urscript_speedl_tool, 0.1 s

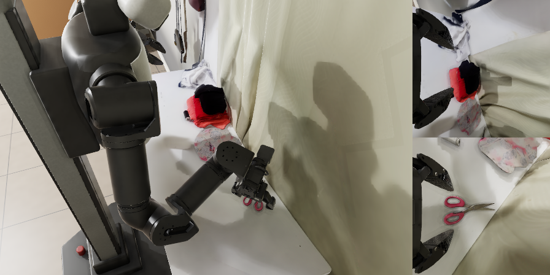R 165 921 610, 14 95 28, 88 0 -47, 92. L -186 699 1223, 81 59 -1, -2 1 -100, 92. Camera 931, 0 70 71, 100 0 0

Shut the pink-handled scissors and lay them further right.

speedl(in_tool([-0.006, 0.005, 0.014, -0.11, -0.03, 0.03]), a=5) # right
rq_move(0) # right
speedl(in_tool([0.000, 0.000, 0.000, 0.00, 0.00, 0.00]), a=5) # left
rq_move(0) # left
